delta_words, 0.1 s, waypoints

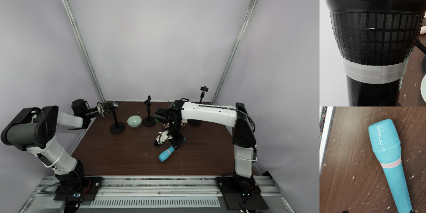R 84 541 350, 3 100 -8, -40 8 91, 58. L -301 453 572, 82 3 57, 34 78 -52, 38. Camera 670, 1 62 79, 100 -2 0

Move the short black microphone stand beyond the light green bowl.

R left 7 down 19 away 8 tipaway 6 ccw 14 tipright 4 close 1 L left 16 down 6 away 12 tipaway 2 ccw 5 tipleft 2 close 38
